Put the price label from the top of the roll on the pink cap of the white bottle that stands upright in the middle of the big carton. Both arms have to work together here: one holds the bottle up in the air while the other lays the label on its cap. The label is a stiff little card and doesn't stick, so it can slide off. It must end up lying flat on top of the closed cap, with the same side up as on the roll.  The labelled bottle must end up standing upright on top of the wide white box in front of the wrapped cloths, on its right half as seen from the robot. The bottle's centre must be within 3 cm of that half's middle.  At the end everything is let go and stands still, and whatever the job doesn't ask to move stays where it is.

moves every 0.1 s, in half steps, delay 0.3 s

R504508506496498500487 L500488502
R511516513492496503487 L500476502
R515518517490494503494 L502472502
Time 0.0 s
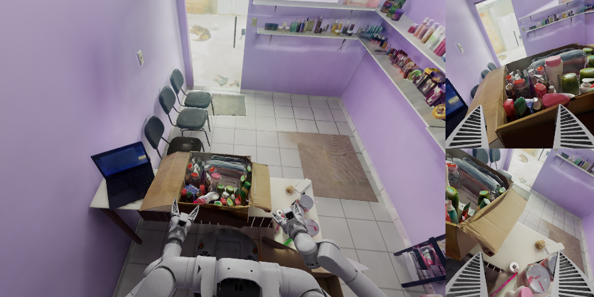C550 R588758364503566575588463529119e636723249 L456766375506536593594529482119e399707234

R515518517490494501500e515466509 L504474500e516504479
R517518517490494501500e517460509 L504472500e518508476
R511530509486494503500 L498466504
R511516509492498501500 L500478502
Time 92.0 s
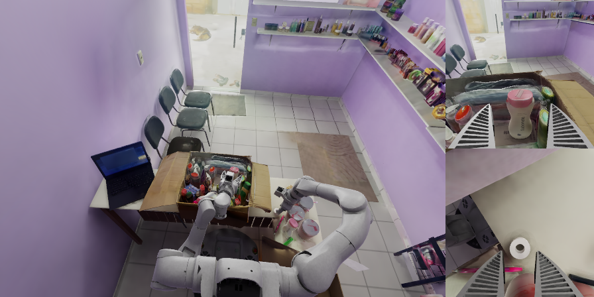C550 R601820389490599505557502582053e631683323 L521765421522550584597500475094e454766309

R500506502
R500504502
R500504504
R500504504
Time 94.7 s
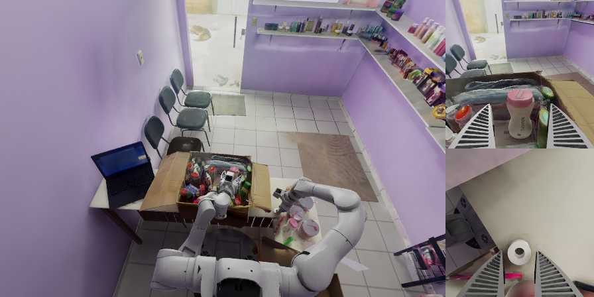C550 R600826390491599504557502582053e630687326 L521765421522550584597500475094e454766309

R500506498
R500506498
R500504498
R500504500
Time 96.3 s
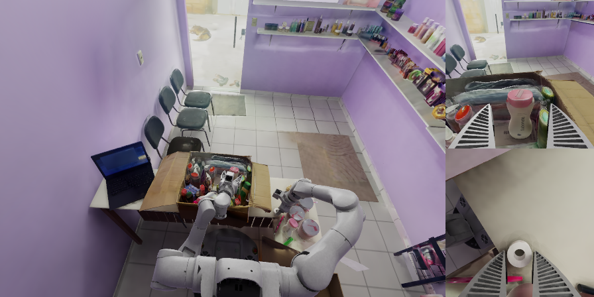C550 R600829389491599504557502582044e629688326 L521765421522550584597500475094e454766309

R500500500500500500495
R500500500500500500495
R500500500500500498508
hold
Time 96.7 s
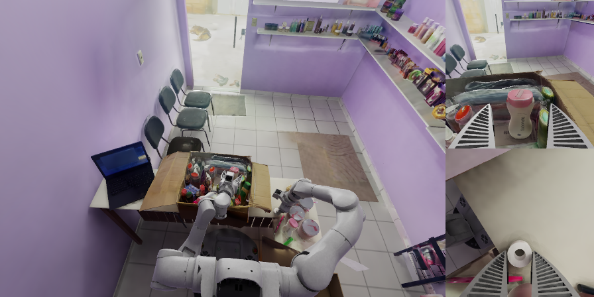C550 R600829389491599504557502582040e629688327 L521765421522550584597500475094e454766309

hold
hold
hold
hold
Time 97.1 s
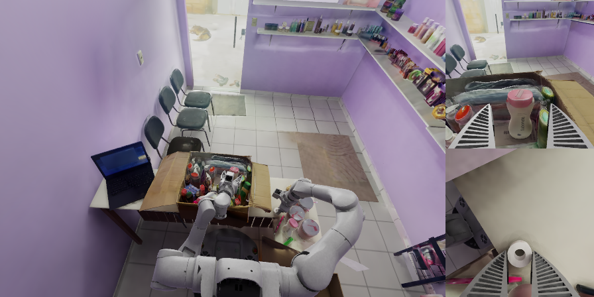C550 R600829390491600504557501582040e629688327 L521765421522550584597500475094e454766309

hold
R500496500
R500492500
R506490498
R511492493
R519496488
R523496488
R514500495
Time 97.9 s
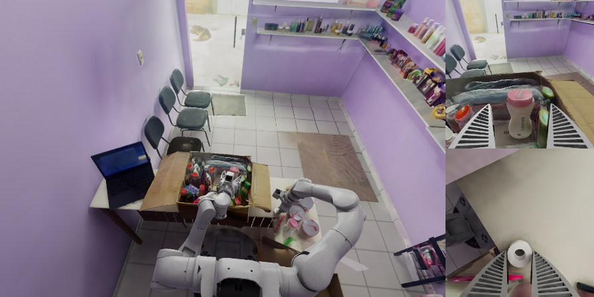C550 R601828389491600504557502582040e629688326 L521765421522550584597500475094e454766309

R504504500
R502506502
R504506502
R504504504
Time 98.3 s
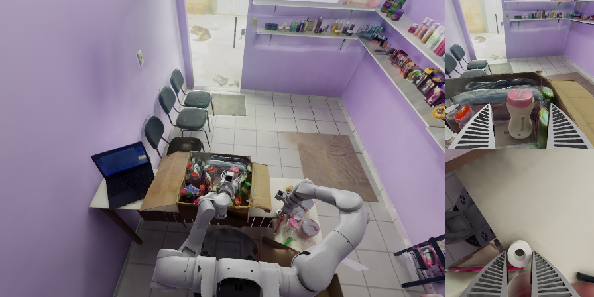C550 R604828387492600504557502582040e631687324 L521765421522550584597500475094e454766309

R504502504
R502500504500498500514
R502500504500498500514
R502500504502500500509
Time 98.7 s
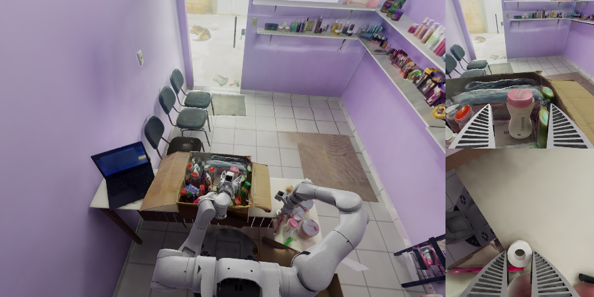C550 R604829386491600504557502582040e631688324 L521765421522550584597500475094e454766309

hold
hold
hold
hold
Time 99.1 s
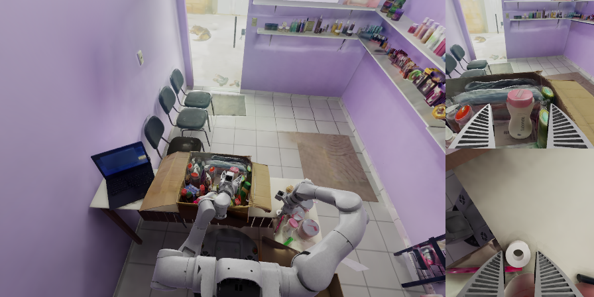C550 R604829387491600504557501582053e631688324 L521765421522550584597500475094e454766309

R500488502
R498476502
R498470502
R500468500
R500468500
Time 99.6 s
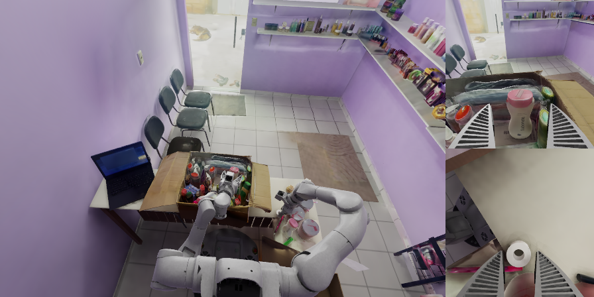C550 R604828387491600504557502582053e631687324 L521765421522550584597500475094e454766309

R500480500
R500482500
R500476498
R500470500
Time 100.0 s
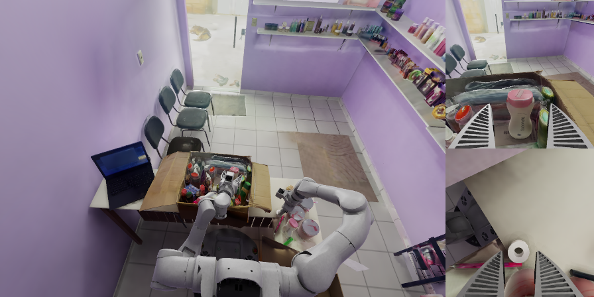C550 R603822387491600505556501583053e632683322 L521765421522550584597500475094e454766309

R500470500
R500470498
R500468498
R500468500
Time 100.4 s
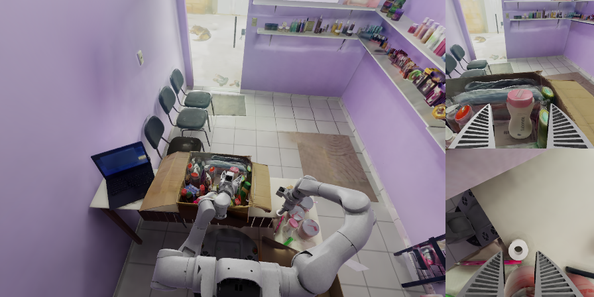C550 R603817388491600505556501583053e632681322 L521765421522550584597500475094e454766309

R500474500
R500488498
R500498496
hold
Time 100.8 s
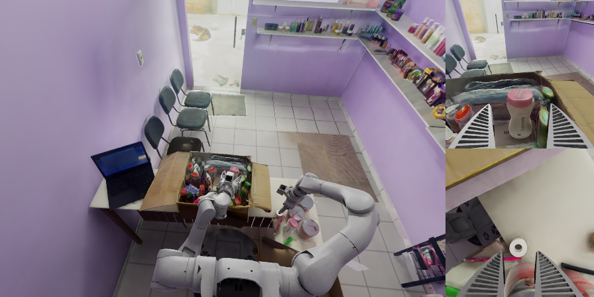C550 R603811388491600505556501583053e633678320 L521765421522550584597500475094e454766309

hold
hold
hold
hold
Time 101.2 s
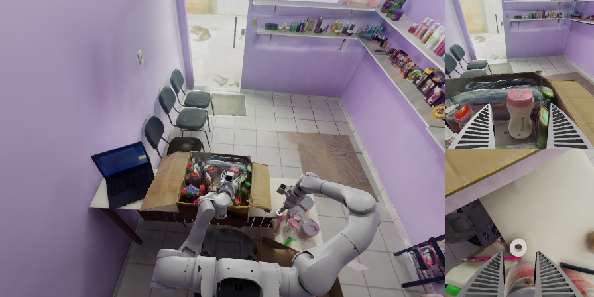C550 R603810388491600505556501583053e633677320 L521765421522550584597500475094e454766309

hold
hold
hold
hold
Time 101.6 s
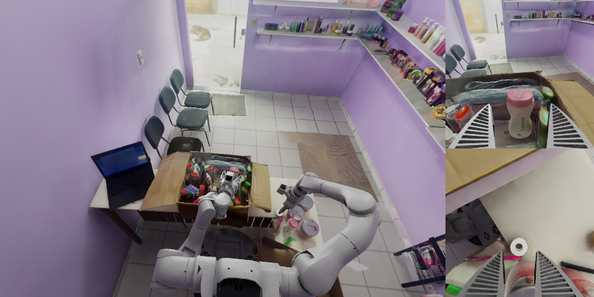C550 R603810387491600504557501582053e633677320 L521765421522550584597500475094e454766309

hold
hold
hold
hold
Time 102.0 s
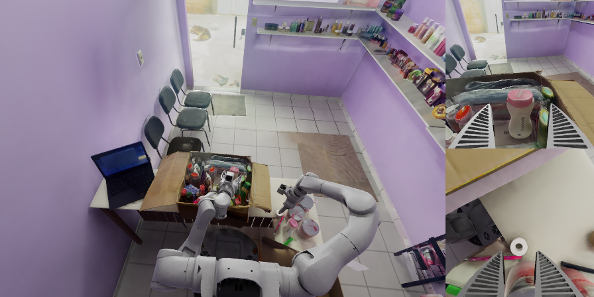C550 R603810387491600504557501582053e633677320 L521765421522550584597500475094e454766309

hold
hold
hold
hold
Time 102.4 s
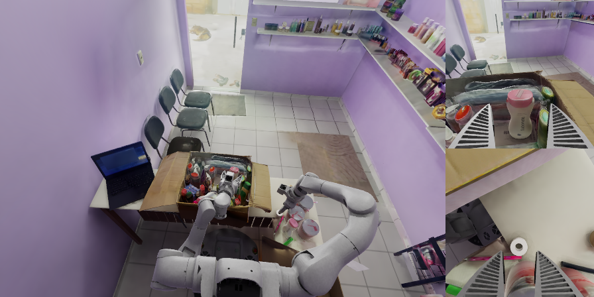C550 R603810387491600504557501582053e633677320 L521765421522550584597500475094e454766309

done
